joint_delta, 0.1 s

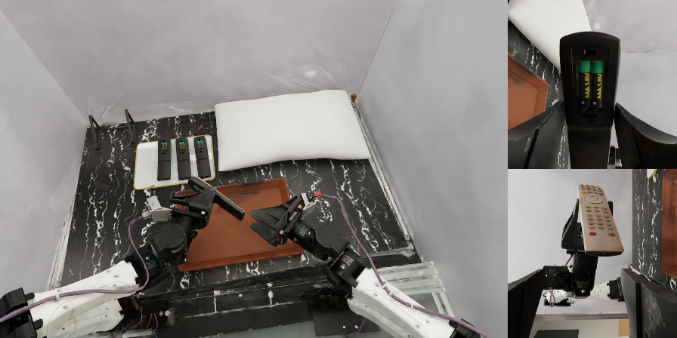R joints 39 35 14 20 -9 91, 184 -71 229, 66 75 -2, -2 -1 -100, 82. L joints -57 63 28 26 -43 -88, 267 55 218, 96 -24 -11, 8 -17 98, 49. Camera -83 -50 917, 52 -3 -85, -8 -100 -1

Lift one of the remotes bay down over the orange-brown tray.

R505544510534500500499 L425567498649364475458
